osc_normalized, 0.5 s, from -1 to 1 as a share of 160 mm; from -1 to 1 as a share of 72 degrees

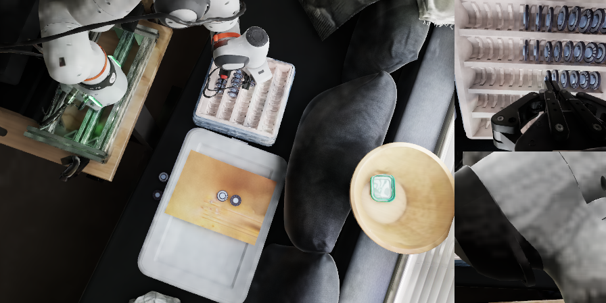R 428 255 -160, -2 0 -100, -8 100 0, 5. Camera 553 -318 1200, -7 20 -98, 94 34 0

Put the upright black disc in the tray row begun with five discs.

[0.002, -0.006, -0.058, 0.003, 0.000, -0.002, 1.00]
